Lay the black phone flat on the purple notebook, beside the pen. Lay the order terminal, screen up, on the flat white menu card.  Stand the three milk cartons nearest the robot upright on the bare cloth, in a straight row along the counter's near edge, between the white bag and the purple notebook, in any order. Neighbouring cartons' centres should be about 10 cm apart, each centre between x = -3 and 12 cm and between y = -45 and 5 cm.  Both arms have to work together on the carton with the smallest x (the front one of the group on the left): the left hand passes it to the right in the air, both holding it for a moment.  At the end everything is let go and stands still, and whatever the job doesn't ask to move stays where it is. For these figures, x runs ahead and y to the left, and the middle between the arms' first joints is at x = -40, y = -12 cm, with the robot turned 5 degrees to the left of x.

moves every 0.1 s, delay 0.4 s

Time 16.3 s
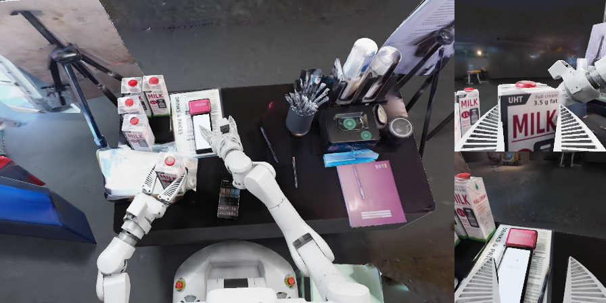C566 R479799415473552581595498533108e549774284 L451777360547498588588505453084e418766201

R522486492504495502500 L533498493502503500490
R523485491505495502500 L534498493502504500490
R522486490505495502500 L533499494501504500490
R522486490504495502500 L532500495501503500490
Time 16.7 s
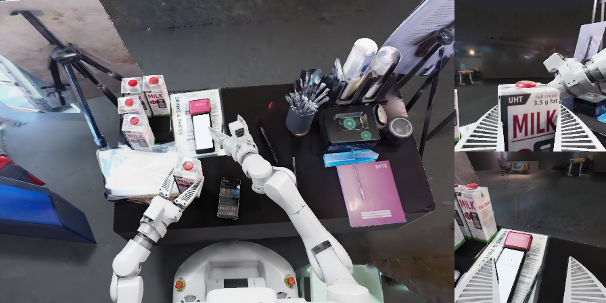C566 R487794412466547581592498540108e562776280 L465779357551498586586504449084e421766200

R522486490504494502500 L534499494501503500490
R521486491504495501500 L533498494502503500490
R521487490504495501500 L533498494502503500490
R520485490504494502500 L534498495501503500490
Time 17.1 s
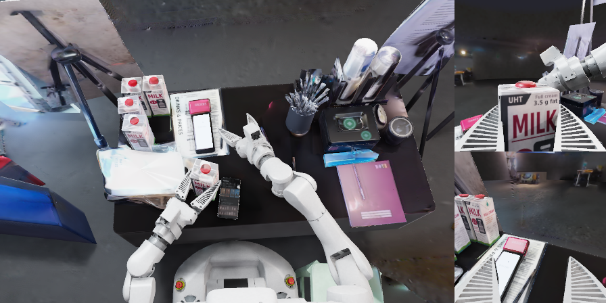C566 R495787408458540582589499546108e575776275 L479780354556497583583504444084e423767201

R521486490504495502500 L532499495501503500490
R521487490504495502500 L532500495501503500490
R520487489503494503500 L534501495501503500490
R520487490503495503500 L533499495501503499490
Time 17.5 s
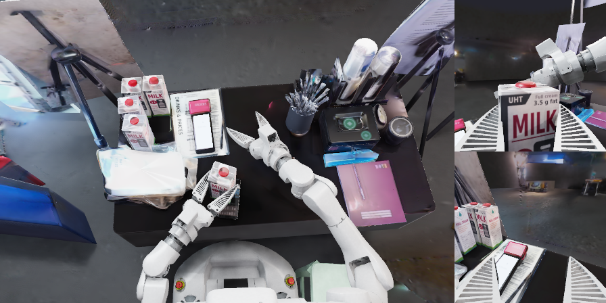C566 R504780404450534580585498553108e587773270 L493781352560496580580505440084e426769202

R521488490503495502500 L532500495501503499490
R520488489503494502500 L533501495501504500490
R520488490503495503500e511495485 L533500495502503500490
R521488490503495503500e508496486 L531505496502502500490
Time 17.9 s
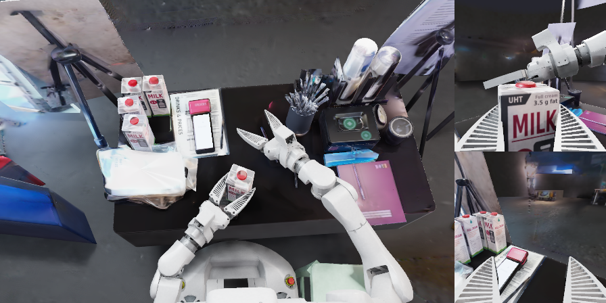C566 R512773401443527578580498559108e596770264 L507782349564496577577504436084e428771204

R521488490503495503500 L530510496501502500490
R520489492503496502500 L527510496501502500490
R512494495502497501500 L517504498
R509495496502497502500 L512505499
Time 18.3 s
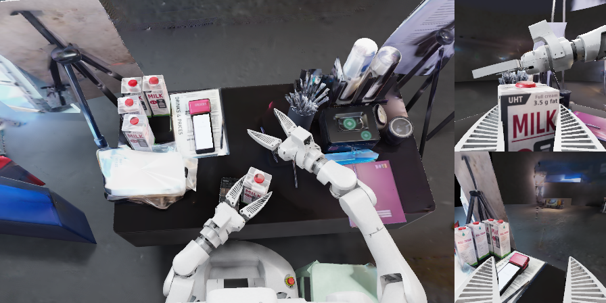C566 R520766397436520574575499566108e602767260 L521784347568496574574504433084e431773207

R511492496502498502500 L512507499
R511493496501498501500 L512508498
R508495496501498501500 L509505499
R508495498 L508503500
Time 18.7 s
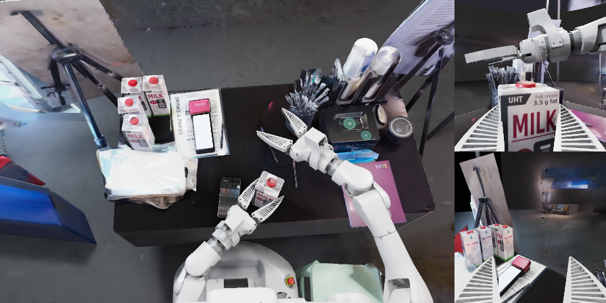C566 R526763394431516571572498570108e604765257 L528789346569496572573504431084e434775210

R506496498501499501500 L507502500
R505496498 L506501500
R505496498501499501500 L505500499
R504496498 L505499499
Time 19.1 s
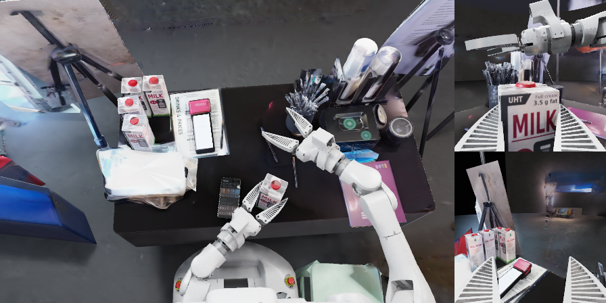C566 R529761393430514570570498571108e605764256 L532794345569496572572504431084e435775211

R505496499 L506499500
R505496499501499501500 L506500500
R503498499 L504500499
R502499500 L503500499
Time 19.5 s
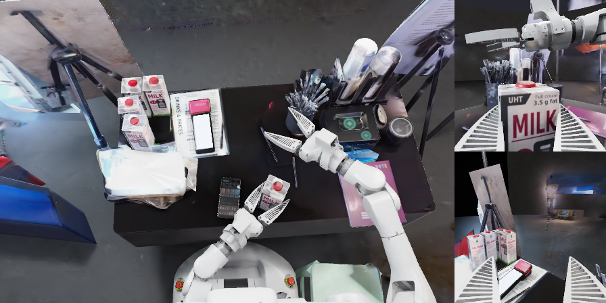C566 R530760392428512569569498572108e605764255 L534795345569496572573504431084e436776212

L502500499
L502499499
L502500499
L502500499
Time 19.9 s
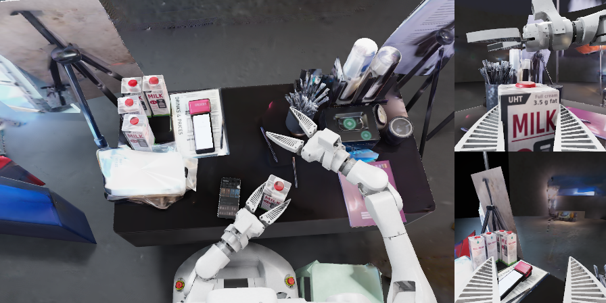C566 R531759392428511568568498573108e606764255 L534795345569495573573504432083e436776212

hold
hold
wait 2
L501500500500501500538
L501500500500501500538
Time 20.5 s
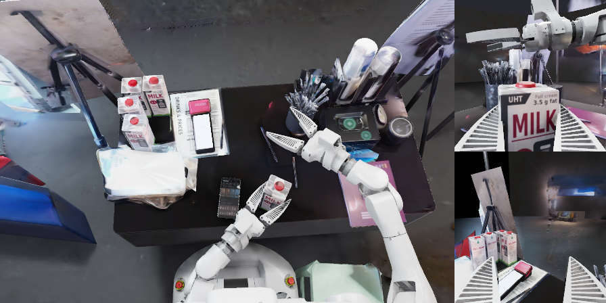C566 R532759392428511568568498573108e606764255 L535795345569495573573505432083e437776212

L500500500500500500533
L499502500499500500508
L499502500
L499502500
hold
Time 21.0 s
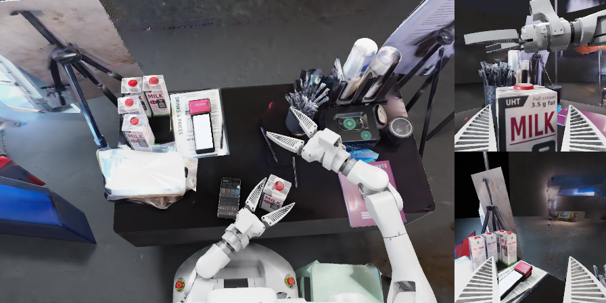C566 R532759392428511568568498573108e606764255 L535794345569494572572505431118e437776213

L489501490
L478499479
L480499480
L478499481
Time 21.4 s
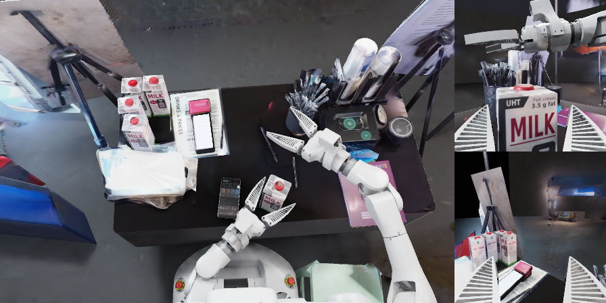C566 R532759392428511568568498573108e606764255 L535794345569494572572505431119e436776211

L472499481
L470499479
L468499488500499500500
L465499498500498500500
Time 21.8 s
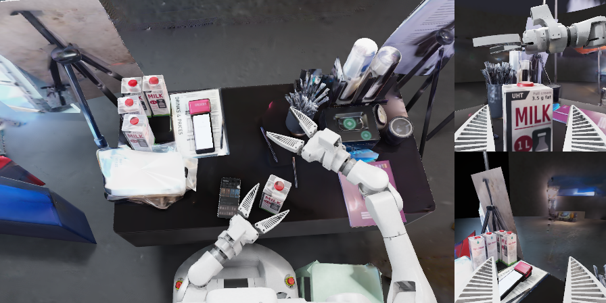C566 R532759392428511568568498573108e606764255 L527794338569495572572504431119e431772205

L465499502501497500500
L467499507501497501500
L468501511
L468500514500498500500
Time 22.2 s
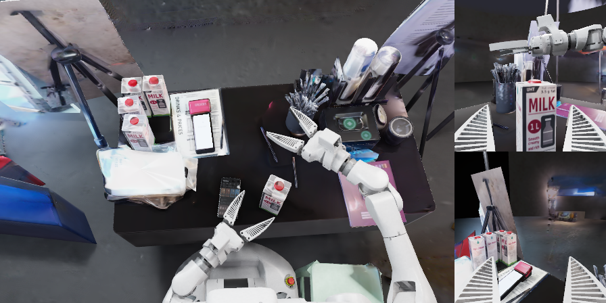C566 R532759392428511568568498573108e606764255 L513794334568495573574504432119e425767200

L481501509
L481503509499498501500
L472502513
L467501515500497501500
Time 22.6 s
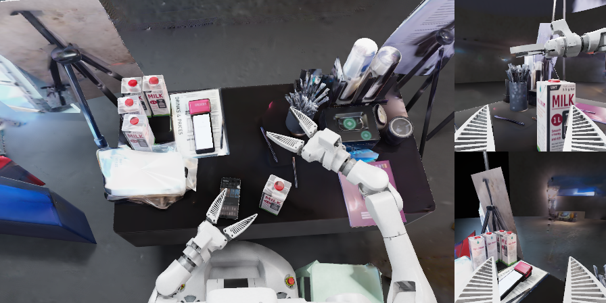C566 R532759392428511568568498573108e606764255 L499793337565494576576505435119e420765199

L481501509
L481502509
L471501513500498500500
L466502516500497501500
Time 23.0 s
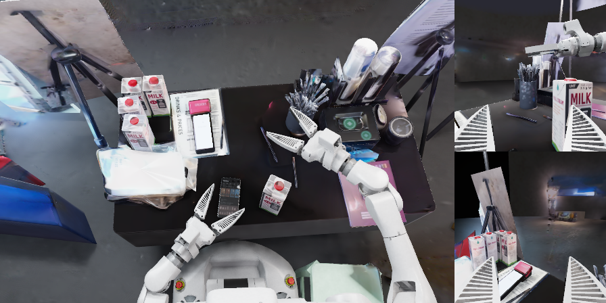C566 R532759392428511568568498573108e606764255 L489793342562495578578505438119e417764200

L481503509
L481502509500498500500
L472502513
L466502516500497501500
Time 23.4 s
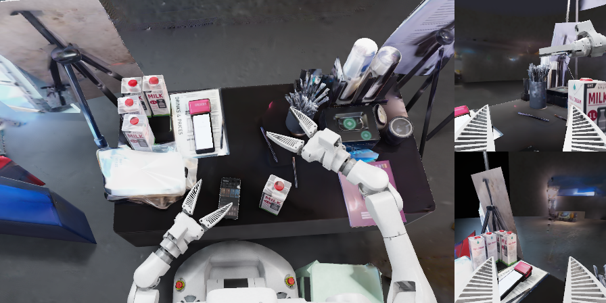C566 R532759392428511568568498573108e606764255 L479793346560495580580505440119e415764201

L480501510
L480502509
L471502513499498500500
L466502517499497500500
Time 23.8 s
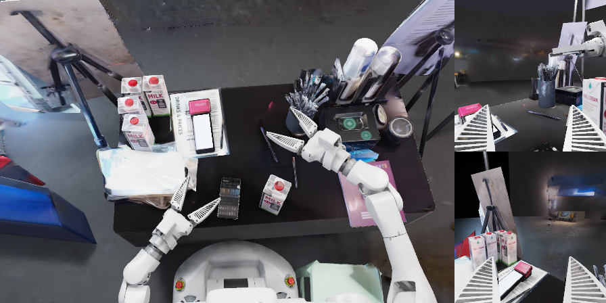C566 R532759392428511568568498573108e606764255 L468794350558495582582505443119e412764203

L480502510
L479502510500498501500
L471502513500497501500
L466501516500497501500
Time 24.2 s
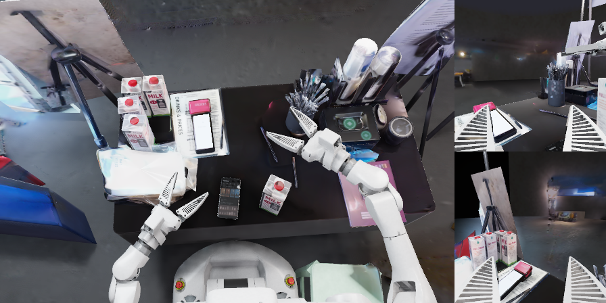C566 R532759392428511568568498573108e606764255 L458794354555495583583505445119e410764206

L480501510
L479501510500498500500
L471502513
L465502516500497501500
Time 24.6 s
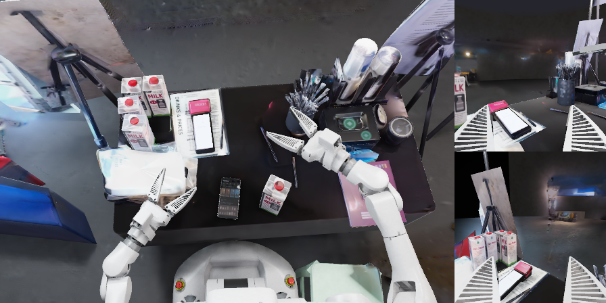C566 R532759392428511568568498573108e606764255 L448794359553496585585506448119e408764208

L479501511
L479501510499498500500
L471501514499498500500
L465501516500497500500
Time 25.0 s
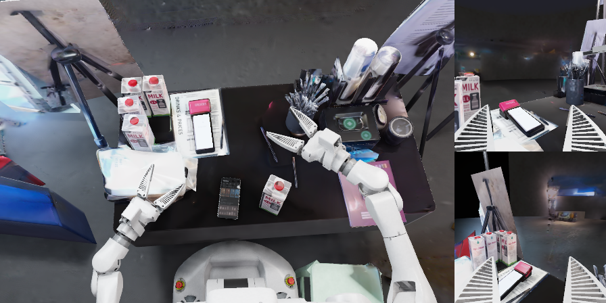C566 R532759392428511568568498573108e606764255 L437794363550496586586506450119e405764212

L479500511
L479500511500498501500
L471500513500497501500
L464500516500497500500
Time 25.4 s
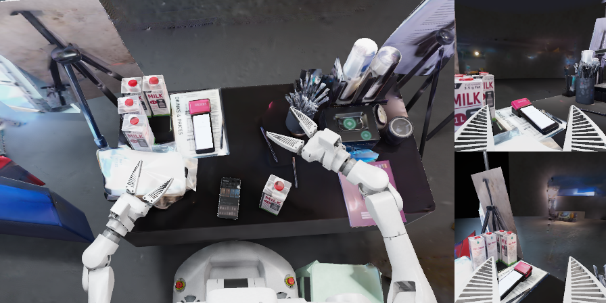C566 R532759392428511568568498573108e606764255 L427795367548497588588505453119e403764216

L478500510
L478499513500498500500
L473500516500497501500
L470500518500497501500
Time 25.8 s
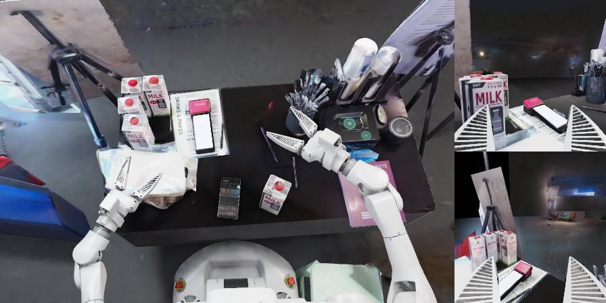C566 R532759392428511568568498573108e606764255 L417795371545497589589506455119e401765220

L479499513
L488498515
L494499517500499500500
L497500517
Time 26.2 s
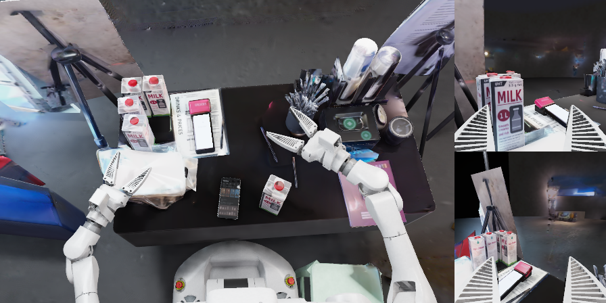C566 R532759392428511568568498573108e606764255 L407795376542497591591506458119e399765225

L497501514
L497501511
L499502509
L499502508499499500500
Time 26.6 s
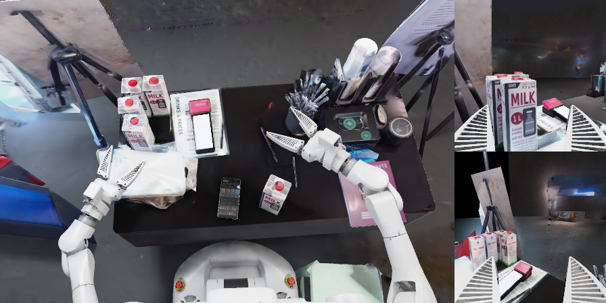C566 R532759392428511568568498573108e606764255 L404794382541497591591506459119e397765231

L499502507
L499501506
L499501507
L499502506
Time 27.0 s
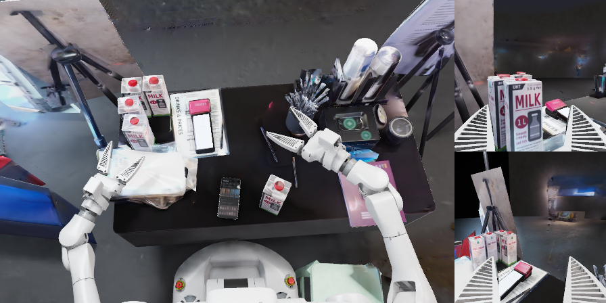C566 R532759392428511568568498573108e606764255 L403795386541497591591506460119e397766234

L500502503
L500502501
L500503500
L500503500
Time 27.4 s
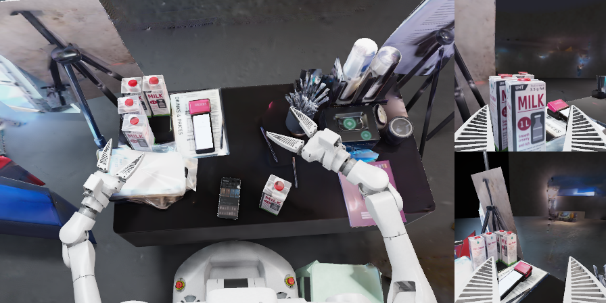C566 R532759392428511568568498573108e606764255 L403794388540497591591506460119e397766236

L500503501
hold
hold
hold
hold
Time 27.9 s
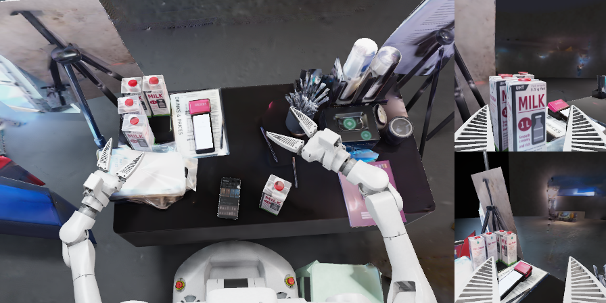C566 R532759392428511568568498573108e606764255 L403795388540497591591506460119e397766237

L506500513
L512500525
L512497528
L509496524
L507497520
L506497516501501500500
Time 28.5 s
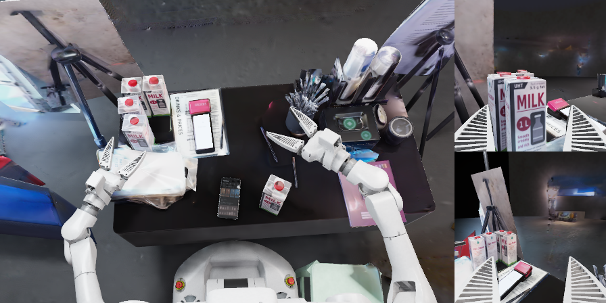C566 R532759392428511568568498573108e606764255 L405796393541498591591506459119e397766240

L505498513
L504497510
L504496508
L503497507
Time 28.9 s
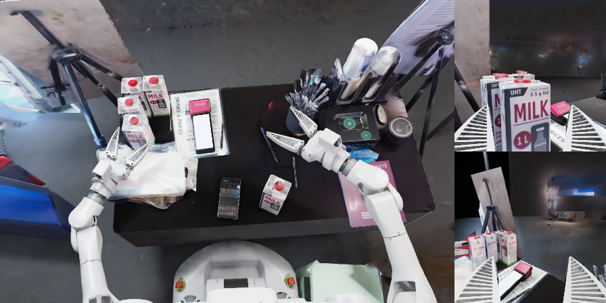C566 R532759392428511568568498573108e606764255 L408796401541498591591506459119e398767247

L503498506
L503499506
L502499506
L502498505
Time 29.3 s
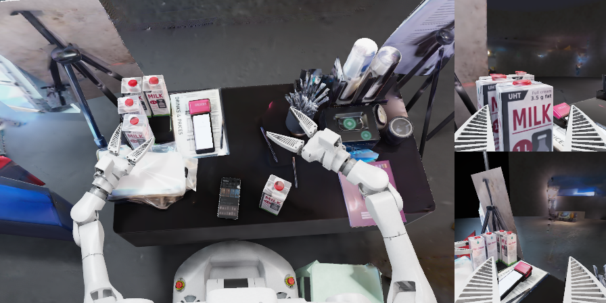C566 R532759392428511568568498573108e606764255 L410795404542498591591506459119e398767251

L501497503
L500498501
hold
hold
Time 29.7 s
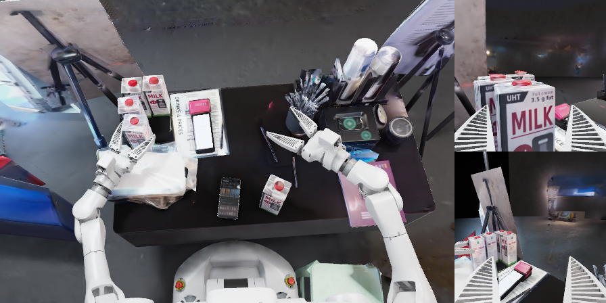C566 R532759392428511568568498573108e606764255 L411795406542498591591506459119e399767253

L500499500500500500460
L500499500500500500460
L500499500500500500460
L501499500500500500460
L501499500500500500460
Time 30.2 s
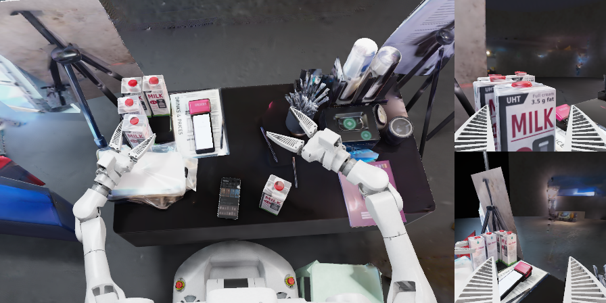C566 R532759392428511568568498573108e606764255 L411795407542497591591506459101e399767253

L501499500500500500460
L500491500
L500483500
L499471500
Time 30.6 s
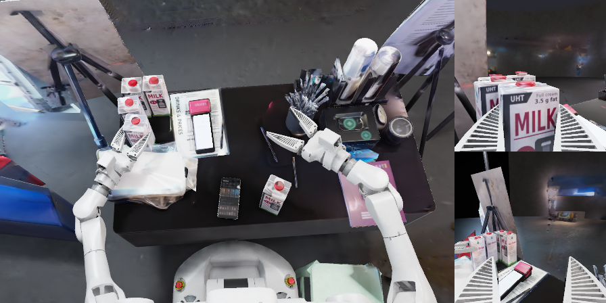C566 R532759392428511568568498573108e606764255 L411795407541498591591506459083e399767253

L497460501
L498454497
L498452492
L499469494
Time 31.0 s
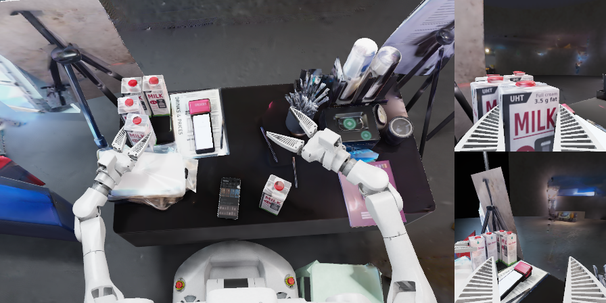C566 R532759392428511568568498573108e606764255 L412792406542499591591506458082e398767250

L500488498
L499496500
L499494500
L499494501
